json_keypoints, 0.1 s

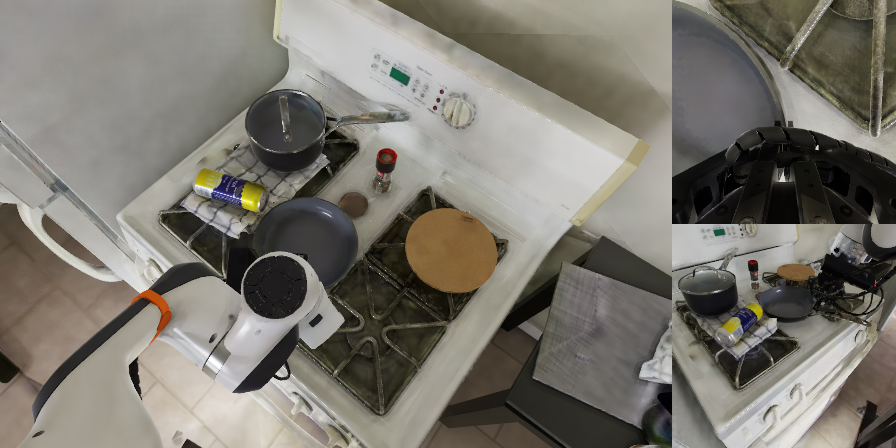R 521 54 53, 26 13 -96, -87 -39 -29, 5. Camera 328 -118 827, 40 21 -89, 47 -88 1
{"arm": {"points": [490.0, 38.6, 167.6, 532.2, 58.8, 56.4, 510.7, 49.2, 49.2]}}

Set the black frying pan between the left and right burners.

{"arm": {"points": [487.1, 35.1, 149.2, 529.6, 53.8, 38.0, 512.0, 46.1, 31.8]}}
